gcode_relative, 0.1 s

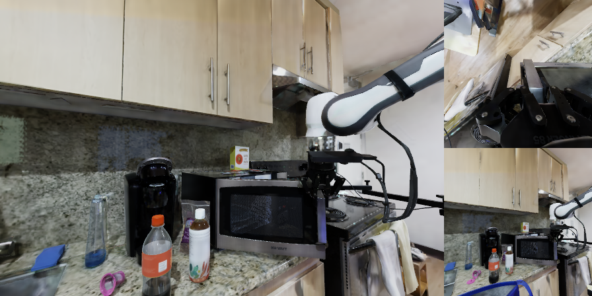R 348 -219 223, 3 -11 -99, 95 30 -1, 28. Camera 367 429 373, 47 -88 5, -88 -47 0

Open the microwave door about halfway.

G91 G1 X-0.6 Y2.8 Z0.0 A0.0 B-0.1 C-0.4 S0.1
